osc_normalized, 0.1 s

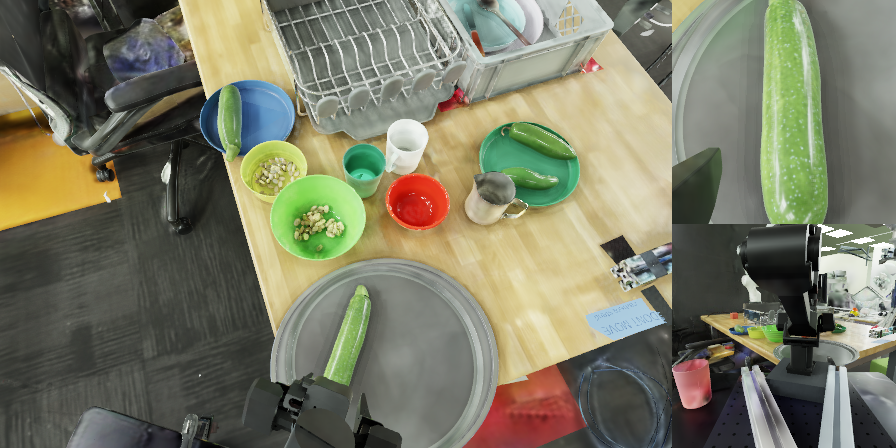R 204 35 103, 69 16 -71, 24 -97 0, 70. Camera 164 6 743, 35 24 -91, 56 -83 0

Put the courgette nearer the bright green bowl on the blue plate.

[0.028, 0.020, -0.056, 0.000, 0.027, 0.022, -0.62]
